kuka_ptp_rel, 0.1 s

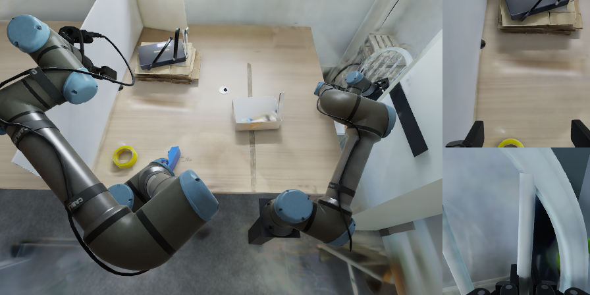R joints -114 -159 -59 -27 35 64, 639 -980 -10, -13 -86 -50, -98 18 -5, 13. L joints -45 -53 -111 -86 73 42, 368 367 415, 46 1 -89, 0 -100 -1, 87. Camera -200 -49 1006, 47 0 -88, 2 -100 1

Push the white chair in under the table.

R: PTP_REL {A1 0.04, A2 -0.13, A3 0.54, A4 -0.43, A5 0.41, A6 -0.18}
R: GRIP(0.0)
